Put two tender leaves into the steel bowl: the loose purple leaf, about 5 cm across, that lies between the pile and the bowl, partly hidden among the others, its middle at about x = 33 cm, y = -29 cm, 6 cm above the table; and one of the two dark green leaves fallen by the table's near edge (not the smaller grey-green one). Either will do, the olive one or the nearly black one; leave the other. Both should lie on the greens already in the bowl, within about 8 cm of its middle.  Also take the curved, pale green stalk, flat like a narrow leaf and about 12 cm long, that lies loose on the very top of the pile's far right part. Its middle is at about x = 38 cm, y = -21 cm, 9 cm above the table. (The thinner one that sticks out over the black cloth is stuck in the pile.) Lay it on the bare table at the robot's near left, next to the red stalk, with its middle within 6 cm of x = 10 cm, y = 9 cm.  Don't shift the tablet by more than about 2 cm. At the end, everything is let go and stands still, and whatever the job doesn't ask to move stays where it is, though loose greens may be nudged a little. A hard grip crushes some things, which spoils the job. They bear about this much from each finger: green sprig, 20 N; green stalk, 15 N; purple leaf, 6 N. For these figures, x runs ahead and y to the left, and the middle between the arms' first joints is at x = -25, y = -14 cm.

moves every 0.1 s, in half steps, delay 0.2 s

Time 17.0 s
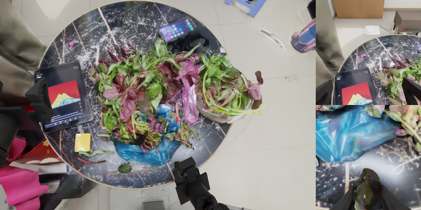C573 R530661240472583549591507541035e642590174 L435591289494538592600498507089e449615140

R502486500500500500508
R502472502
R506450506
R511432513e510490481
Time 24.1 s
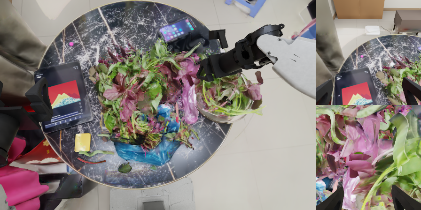C573 R549635318469594511590526535063e640562236 L435591289494538592600498507089e449615140

R482494521
R483500517e490478525
R486510503e494472526
R492502501
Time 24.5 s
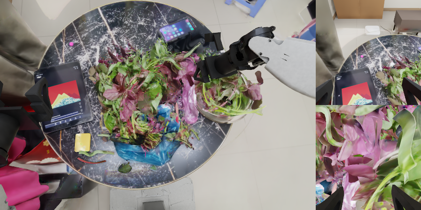C573 R547638318469595509590527534063e639560239 L435591289494538592600498507089e449615140

R493488513
R493488511
R494498502
R494502498
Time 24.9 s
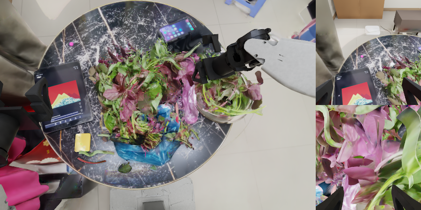C573 R546639318469595509590526534063e638557242 L435591289494538592600498507089e449615140

R494502498
R496502498
R496502498
hold
hold
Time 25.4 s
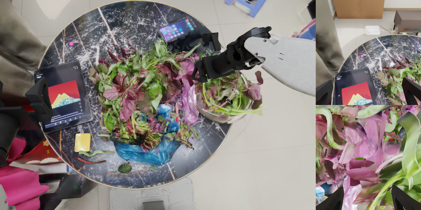C573 R545639318469594509590527534063e638557242 L435591289494538592600498507089e449615140

hold
R492522499
R486542499500502500500
R482548499
R480542494e480498521
R488526497e488486521
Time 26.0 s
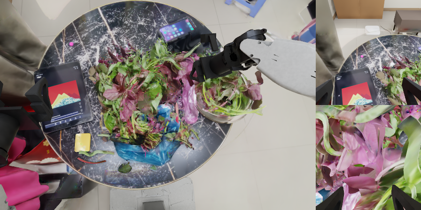C573 R544643320468594510590527533063e636558243 L435591289494538592600498507089e449615140

R497506508
R504504506
R504506502
R502504498500500500495
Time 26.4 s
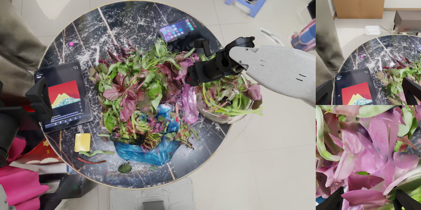C573 R542648319468594510590527533063e634557246 L435591289494538592600498507089e449615140

R500502498500500500495
R500502498500500500495e500492504
R500502498500500500495e500492504
R502502498498498498495
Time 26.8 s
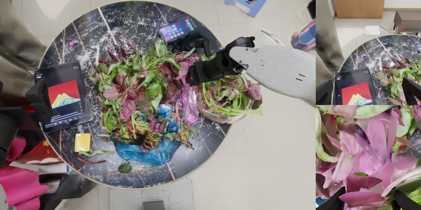C573 R541648319467594510590528533057e634557246 L435591289494538592600498507089e449615140

R504500500500500498495
R504502500
R504502502
hold
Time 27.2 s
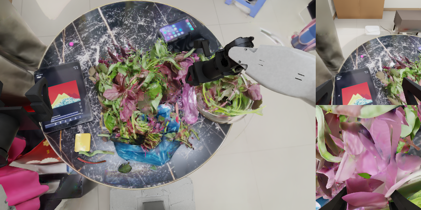C573 R541648319467594509590528533051e634557246 L435591289494538592600498507089e449615140

hold
R504488500
R506474498
R514452495
R525430492
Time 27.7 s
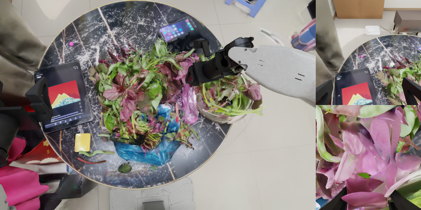C573 R541648319467594509590528533050e634557246 L435591289494538592600498507089e449615140

R518448497
R510472505
R500492504
R492496499
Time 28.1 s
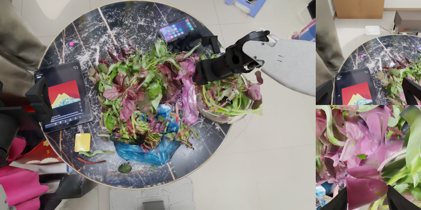C573 R545639317469594510591527533050e639552244 L435591289494538592600498507089e449615140

R492496499
R492496497
R494496500
R494498500
R496498500
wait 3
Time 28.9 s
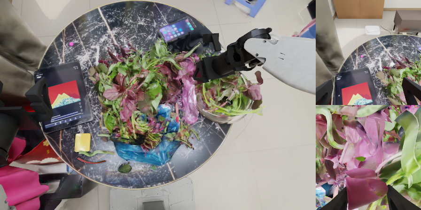C573 R545639318469594510591527533050e639552244 L435591289494538592600498507089e449615140

R523500494510500495500
R545502487519502487500
R562506483523504484500
R576514482523506482500
R549512488513504489500
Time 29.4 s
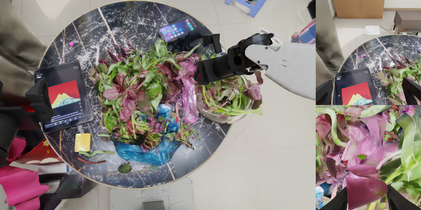C573 R547637317472594518591520536050e641551242 L435591289494538592600498507089e449615140

R533514487506502494500
R531518492508502495500
R533518493510502495500e516514471
R527514490504502496500e512514475
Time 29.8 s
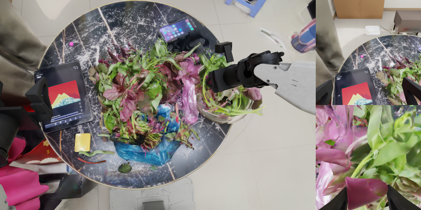C573 R557640315481594528593509535050e647550236 L435591289494538592600498507089e449615140

R523524486
R517520491
R516516499502502498500
R516514499
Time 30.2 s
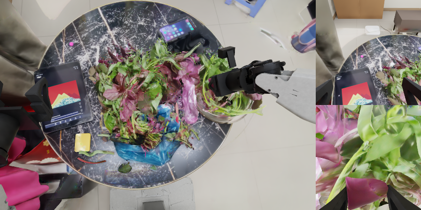C573 R561643313482593531593506535050e649552233 L435591289494538592600498507089e449615140

R518516499
R520518498
R518516497502502498500
R514510499502502498511
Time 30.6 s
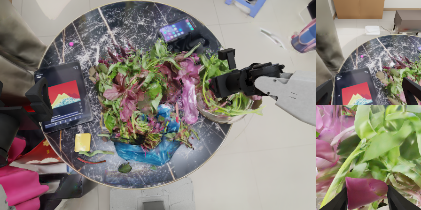C573 R561644313482593532593506535050e649552232 L435591289494538592600498507089e449615140

R512506499500500498511
R508504501500500498507
R508502501
R508502503
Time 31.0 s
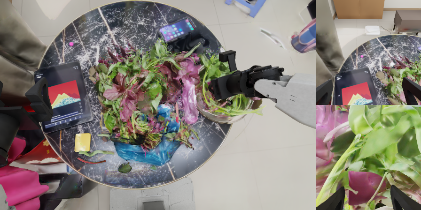C573 R563646313483593533593505535060e649553232 L435591289494538592600498507089e449615140

R506502502
R506502500
R506502500
hold
hold
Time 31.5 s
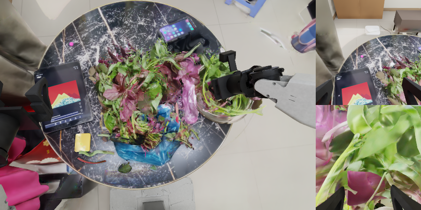C573 R563646313483593533594505535060e649553232 L435591289494538592600498507089e449615140

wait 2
R502486496
R505472490
R509448483
R512432479
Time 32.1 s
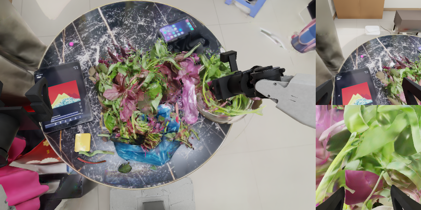C573 R564646312484593532594504535060e650552231 L435591289494538592600498507089e449615140

R514414481
R516408479
R509440487
R504474496
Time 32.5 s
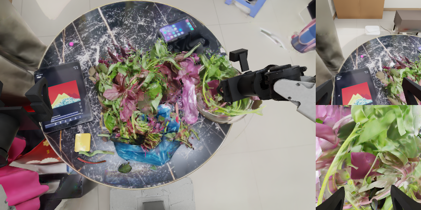C573 R566634307484593532594505535060e655547227 L435591289494538592600498507089e449615140

R500496504
R494500500
R494500500
R494498500
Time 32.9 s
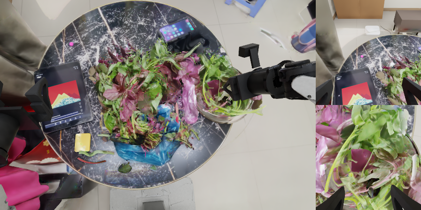C573 R568628306484593533594504534060e658543224 L435591289494538592600498507089e449615140

R496500500
hold
hold
hold
hold
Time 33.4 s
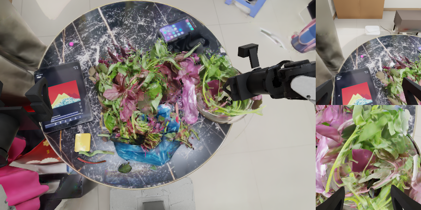C573 R568628306483593533594505534060e657544225 L435591289494538592600498507089e449615140

hold
hold
hold
hold
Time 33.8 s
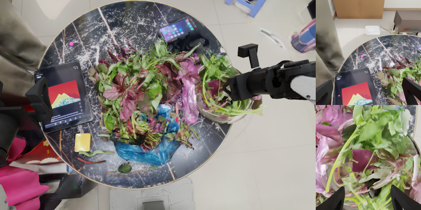C573 R568628306483593533594505534060e657544225 L435591289494538592600498507089e449615140

hold
hold
hold
hold
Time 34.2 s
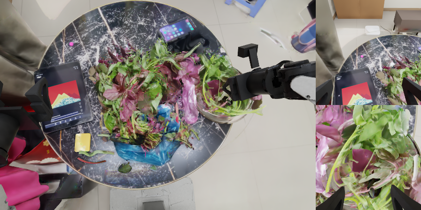C573 R568628306483593533594505534060e657544225 L435591289494538592600498507089e449615140

hold
hold
hold
hold
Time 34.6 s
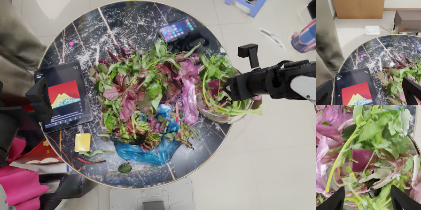C573 R568628306483593533594505534060e657544225 L435591289494538592600498507089e449615140

done
